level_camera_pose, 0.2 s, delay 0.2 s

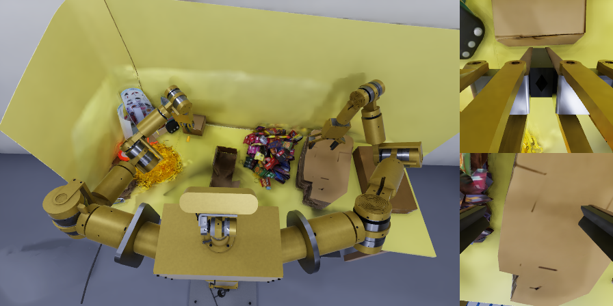R 445 1033 605, -3 100 5, 100 3 -2, 91. L -203 1121 768, 4 98 20, 98 0 -21, 0. Camera 1198, 1 87 49, 100 -1 0
R611758401497600505600503498091 L449780442504598520598500479000

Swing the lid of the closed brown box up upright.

L449781442504598520598500480000
